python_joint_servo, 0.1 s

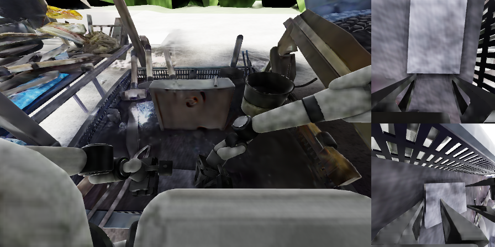R joints -76 34 -108 -101 -25 -39 -20, 228 14 489, -46 47 -75, 7 86 50, 34. L joints -78 81 -115 -129 15 18 -26, 239 177 478, 1 -34 -94, -100 -3 0, 73. Torso joints 257. Base. Camera 66 60 977, 68 1 -73, 1 -100 -1
right.servo_j([-1.328, 0.587, -1.877, -1.771, -0.436, -0.683, -0.343])
right.gripper.move(0.034)
left.servo_j([-1.356, 1.418, -2.011, -2.245, 0.259, 0.315, -0.462])
left.gripper.move(0.073)
torso.move(0.257)
base.move(0.000, 0.000, 0.000)

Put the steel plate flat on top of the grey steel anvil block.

right.servo_j([-1.361, 0.598, -1.877, -1.792, -0.402, -0.686, -0.360])
right.gripper.move(0.032)
left.servo_j([-1.391, 1.451, -2.012, -2.268, 0.262, 0.316, -0.497])
base.move(0.000, 0.000, -0.001)
